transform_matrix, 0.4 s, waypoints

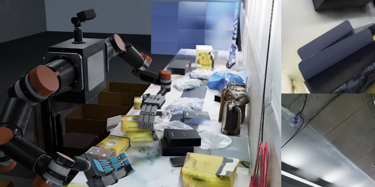R 420 -534 242, 81 34 47, 28 -94 19, 140, tips -102 -35 149, -164 -201 127, -133 -216 126, -105 -236 123. L 301 278 89, 0 1 -100, 40 -92 -1, 132, tips -105 39 146, -151 195 133, -120 210 133, -88 224 132. Camera 777 -1697 908, -24 92 -30, 97 25 0
right matrix: -0.508 0.280 0.814 0.420 0.021 -0.941 0.337 -0.534 0.861 0.188 0.472 0.242; gripper: 0.140; thumb: -0.102 -0.035 0.149; index: -0.164 -0.201 0.127; middle: -0.133 -0.216 0.126; ring: -0.105 -0.236 0.123
left matrix: 0.918 0.395 -0.002 0.301 0.395 -0.918 0.006 0.278 0.001 -0.006 -1.000 0.089; gripper: 0.132; thumb: -0.105 0.039 0.146; index: -0.151 0.195 0.133; middle: -0.120 0.210 0.133; ring: -0.088 0.224 0.132

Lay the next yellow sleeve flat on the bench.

right matrix: -0.508 0.279 0.815 0.420 0.022 -0.941 0.337 -0.534 0.861 0.189 0.472 0.242; gripper: 0.142; ring: -0.104 -0.235 0.124
left matrix: 0.919 0.395 -0.002 0.301 0.395 -0.919 0.006 0.277 0.001 -0.006 -1.000 0.089; gripper: 0.109; thumb: -0.102 0.041 0.146; index: -0.146 0.189 0.136; middle: -0.108 0.192 0.140; ring: -0.068 0.188 0.140
